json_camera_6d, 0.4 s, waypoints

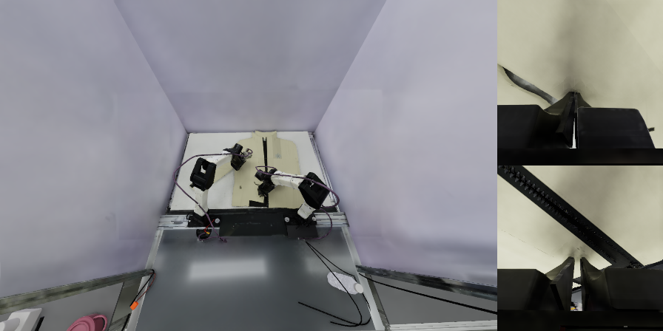R 86 201 963, -4 50 87, 63 69 -37, 7. L -79 28 1072, 28 30 91, 65 64 -41, 0. Camera 959, -1 -51 -86
{"right": {"position": [0.086, 0.201, 0.963], "rotation": [0.778, -0.529, 0.339, 0.627, 0.686, -0.369], "gripper": 0.007}, "left": {"position": [-0.079, 0.028, 1.072], "rotation": [0.708, -0.706, 0.017, 0.648, 0.640, -0.414], "gripper": 0.000}}

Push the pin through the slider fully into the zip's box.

{"right": {"position": [0.094, 0.203, 0.961], "rotation": [0.762, -0.558, 0.329, 0.648, 0.664, -0.373], "gripper": 0.000}, "left": {"position": [-0.071, 0.030, 1.081], "rotation": [0.717, -0.697, 0.001, 0.635, 0.653, -0.413], "gripper": 0.000}}
